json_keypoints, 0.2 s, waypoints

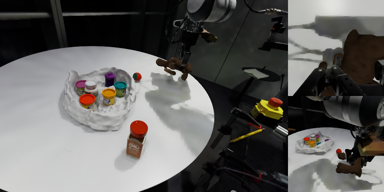R 525 -183 96, -1 0 -100, -56 83 0, 49. Camera 278 477 366, 45 -68 -58, -77 -63 14
{"arm": {"points": [526.4, -182.9, 216.0, 544.6, -211.6, 95.9, 506.3, -154.7, 96.0]}}

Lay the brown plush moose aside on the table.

{"arm": {"points": [531.5, -184.7, 204.4, 538.5, -196.8, 84.3, 522.0, -172.4, 84.5]}}
